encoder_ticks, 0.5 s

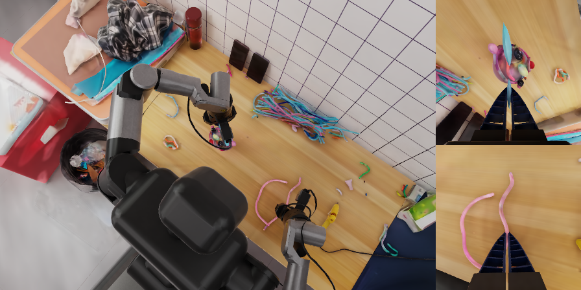R joints -2 -37 17 -113 143 -70 103, 323 -205 42, 33 25 -91, 24 -96 -18, 4. L joints -80 59 -87 -91 -93 -66 -20, 401 206 138, 0 -1 -100, -86 51 0, 7. Camera 6 -101 1473, 23 18 -96, 64 -77 1
2025,1628,2237,758,3669,1248,3226,4,1138,2725,1063,1010,992,1292,1821,7

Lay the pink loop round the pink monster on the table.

2019,1610,2242,740,3661,1242,3241,0,1152,2783,1059,959,980,1299,1669,0
